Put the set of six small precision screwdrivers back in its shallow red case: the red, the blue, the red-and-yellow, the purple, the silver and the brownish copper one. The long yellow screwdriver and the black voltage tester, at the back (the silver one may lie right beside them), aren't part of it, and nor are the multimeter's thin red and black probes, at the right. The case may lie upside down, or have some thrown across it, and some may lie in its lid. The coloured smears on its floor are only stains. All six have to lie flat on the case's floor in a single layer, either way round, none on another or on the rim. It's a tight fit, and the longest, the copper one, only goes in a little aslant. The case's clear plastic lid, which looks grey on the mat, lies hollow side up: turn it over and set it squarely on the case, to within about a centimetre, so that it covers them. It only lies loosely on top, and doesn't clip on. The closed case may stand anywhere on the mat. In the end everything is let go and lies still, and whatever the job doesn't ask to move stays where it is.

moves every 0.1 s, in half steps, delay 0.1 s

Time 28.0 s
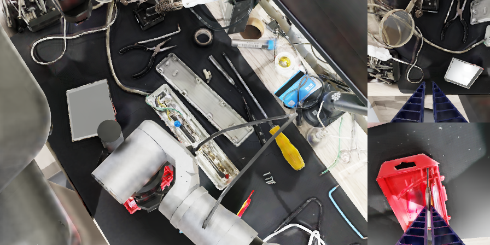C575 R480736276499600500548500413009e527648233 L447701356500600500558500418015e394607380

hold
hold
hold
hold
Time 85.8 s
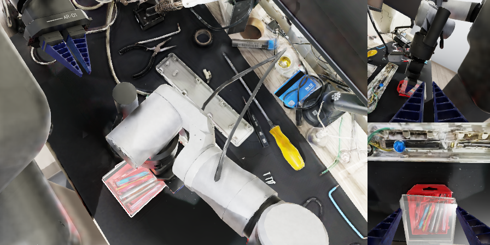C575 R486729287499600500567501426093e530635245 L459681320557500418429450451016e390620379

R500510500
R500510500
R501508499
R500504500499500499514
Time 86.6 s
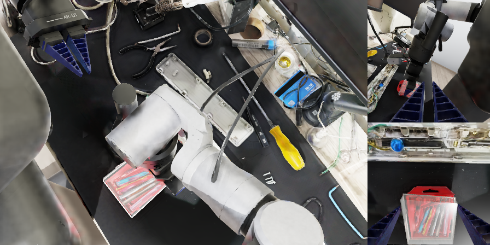C575 R486732287499600500567500426102e530636246 L459681320557500418429450451016e390620379

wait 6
R500478500
R500456500
R494442497
R489438491
R482430487
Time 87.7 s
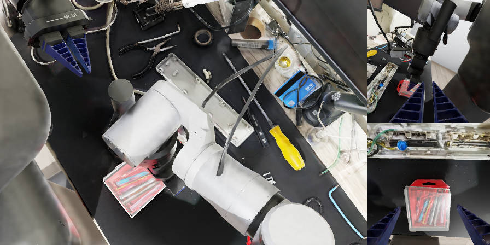C575 R486723286499600500567500425102e531632245 L459681320557500418429450451016e390620379

R479422484
R486452491e504490499
R496486501e499506499
hold
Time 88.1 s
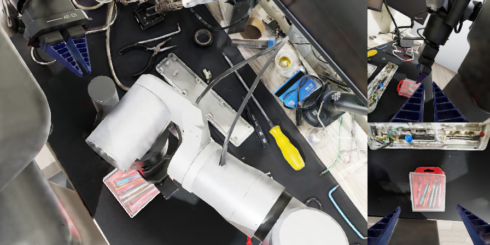C575 R483711284500600500567500426102e533627245 L459681320557500418429450451016e390620379

hold
hold
hold
hold
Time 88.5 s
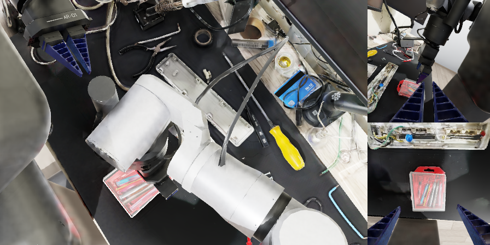C575 R483711284499600500567500426102e533627245 L459681320557500418429450451016e390620379

hold
hold
hold
hold
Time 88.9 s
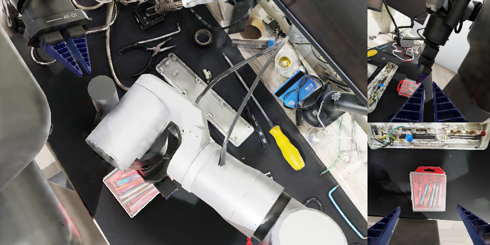C575 R483712284499600500567500426102e533627245 L459681320557500418429450451016e390620379

hold
hold
hold
hold
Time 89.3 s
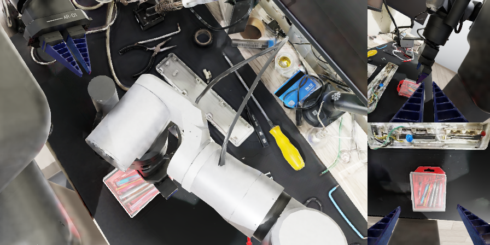C575 R483712284499600500567500426102e533627245 L459681320557500418429450451016e390620379

done
